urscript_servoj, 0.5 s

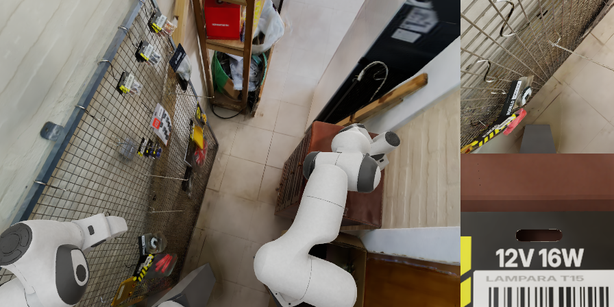R joints -46 85 -32 -71 55 141 36, 212 -863 12, 0 0 -100, -100 -3 0, 52. L joints 1 -39 -1 -159 0 119 45, 321 233 501, -2 0 -100, 1 -100 0, 78. Camera 169 -118 1219, 29 -13 -95, -44 -90 -2
servoj([-0.8054, 1.4912, -0.5502, -1.2316, 0.9660, 2.4526, 0.6299]) # right
rq_move(84) # right
servoj([0.0185, -0.6888, -0.0122, -2.7811, -0.0015, 2.0754, 0.7861]) # left
rq_move(0) # left

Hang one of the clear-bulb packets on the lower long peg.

servoj([-0.8055, 1.4934, -0.5488, -1.2315, 0.9641, 2.4590, 0.6299]) # right
rq_move(131) # right
